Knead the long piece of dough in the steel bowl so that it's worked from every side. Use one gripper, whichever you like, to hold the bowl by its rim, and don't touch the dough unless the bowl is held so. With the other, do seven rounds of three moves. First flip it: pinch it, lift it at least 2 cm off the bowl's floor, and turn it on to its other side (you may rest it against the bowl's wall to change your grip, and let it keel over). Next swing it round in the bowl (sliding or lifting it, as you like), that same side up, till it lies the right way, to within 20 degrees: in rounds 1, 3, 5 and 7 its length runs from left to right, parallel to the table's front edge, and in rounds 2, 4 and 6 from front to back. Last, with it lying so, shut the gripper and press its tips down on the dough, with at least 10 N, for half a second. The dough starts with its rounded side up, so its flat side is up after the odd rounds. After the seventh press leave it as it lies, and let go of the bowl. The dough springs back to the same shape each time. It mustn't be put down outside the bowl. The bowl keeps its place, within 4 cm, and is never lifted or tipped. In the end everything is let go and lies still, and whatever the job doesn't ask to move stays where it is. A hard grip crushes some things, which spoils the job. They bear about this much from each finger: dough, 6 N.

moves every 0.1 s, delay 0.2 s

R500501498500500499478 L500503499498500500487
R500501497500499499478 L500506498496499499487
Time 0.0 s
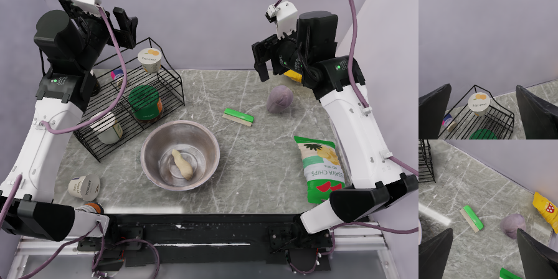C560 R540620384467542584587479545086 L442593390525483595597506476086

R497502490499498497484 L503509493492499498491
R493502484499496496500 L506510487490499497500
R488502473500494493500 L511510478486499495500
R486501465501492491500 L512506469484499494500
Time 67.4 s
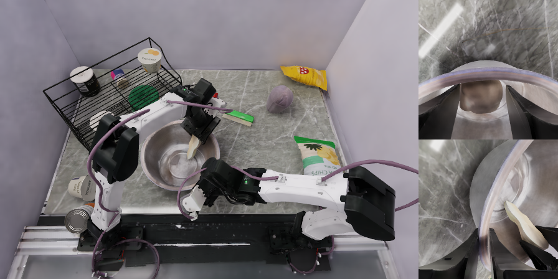C560 R494697322440576523447440560015 L491699365524595519575495435056

L493503492496500503495
L493503492496500503495
L494503493496500503495
L495502494497500502495
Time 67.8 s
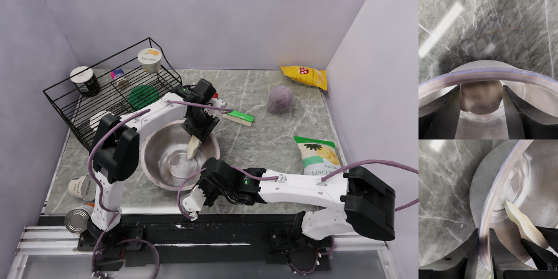C560 R494697322440576523447440560015 L490699365523595519575495435051

L496502496498500502495
L497501498499500501495
L498501499499499501495
L498501499499499501495
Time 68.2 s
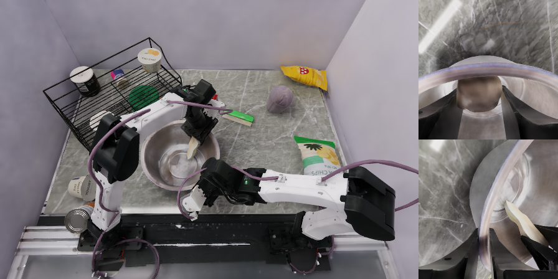C560 R494697322440576523447440560015 L490699364522596517575494434046

L498501499499499501495
L498501499499499501508
L498499500500499500500
L499498501501499500500
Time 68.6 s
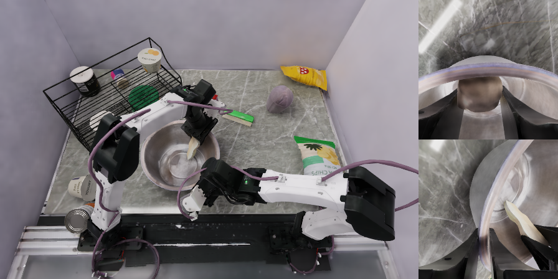C560 R494697322440576523447440560015 L490699364522596517575494434044

L499492501504498499500
L498486500506497498500
L497477500509496496500
L497468499513496493500
L497459499518495489500
L499452501523495485500
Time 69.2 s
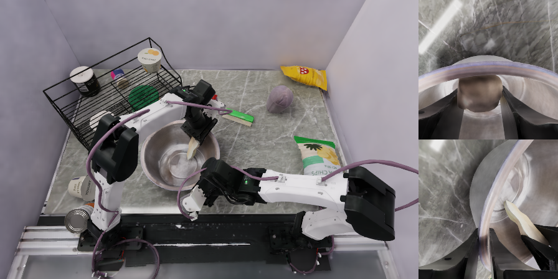C560 R494697322440576523447440560015 L489698363522596518576495435044

L506447508528495479500
L512444515531496475500
L515447519533496473500
L515452521533497471500
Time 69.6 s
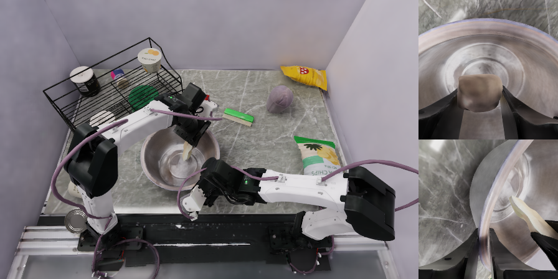C560 R494697322440576523447440560015 L485691358530590531577497437044

L512454521533496470500
L511452521533497469500
L510448519534497468500
L510444516535499466500
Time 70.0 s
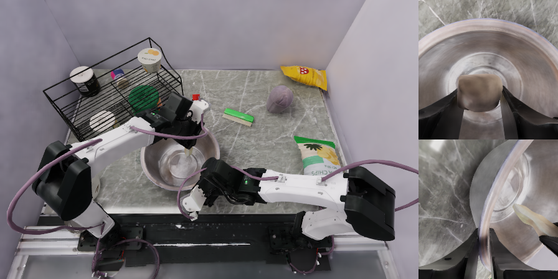C560 R494697322440576523447440560015 L483688358542577549579496438044

L508444511536499466500
L506444508536499465500
L505448506537499465500
L504450505537500465500
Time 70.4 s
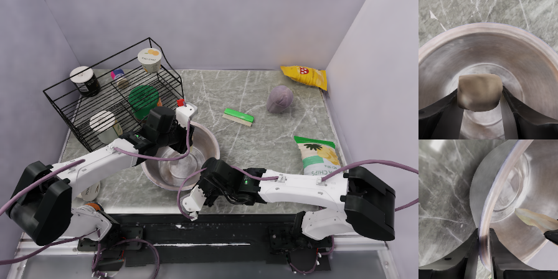C560 R494697322440576523447440560015 L480687356553556563579493439044

L504457505534500468500
L504461505532500471500
L506468506526500477500
L505481506519500482500
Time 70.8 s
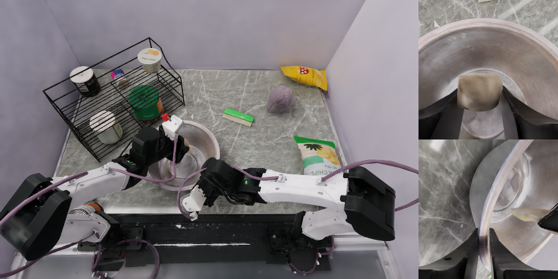C560 R494697322440576523447440560015 L477691354560535572579489439044

L505478506515501486500
L505479506513501488500
L505487504509501491500
L505491502508501493500
